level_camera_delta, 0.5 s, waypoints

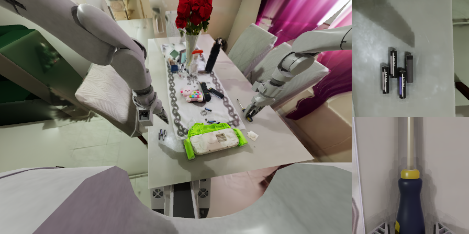R 484 563 358, 1 99 -14, 100 0 10, 41. L -114 466 248, -1 100 0, -100 -1 -10, 118. Base. Head 0 58. Camera 588, -1 85 52, 100 1 0

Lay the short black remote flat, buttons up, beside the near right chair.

R497474500500500501501 L500500500500500500502 B500500500
